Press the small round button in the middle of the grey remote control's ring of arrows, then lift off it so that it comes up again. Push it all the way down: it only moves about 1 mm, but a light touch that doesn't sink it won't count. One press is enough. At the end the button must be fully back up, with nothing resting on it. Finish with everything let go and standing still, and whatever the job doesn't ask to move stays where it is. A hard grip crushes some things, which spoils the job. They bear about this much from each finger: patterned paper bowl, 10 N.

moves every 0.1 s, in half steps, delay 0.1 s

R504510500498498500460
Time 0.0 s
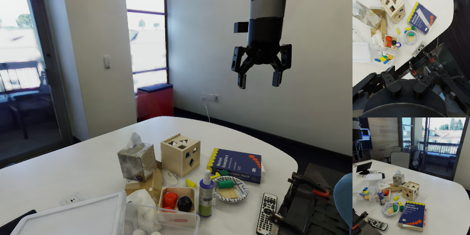C522 R551534381502600498599499514085

R508520501496496500460
R516546503492492499460
R522564504490488499460
R530592507484482501460
R536606505482480500460
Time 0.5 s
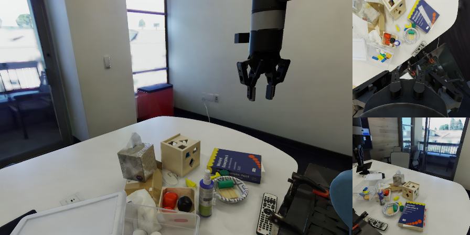C522 R553541382502600494598499520035

R541626508480478500472
R544636506480476500487
R546648506478474500500
R548654506476474500500
R548658506476476498500
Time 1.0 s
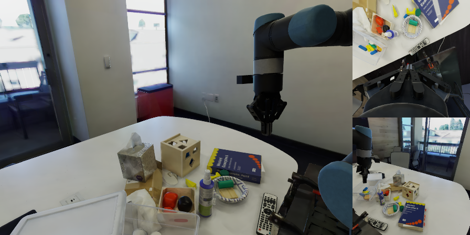C522 R562570384504598480592504538001

R546660506476476498500
R542660504478478498499
R540658502480478500499
R534650499484482501499
R530644499486484501499
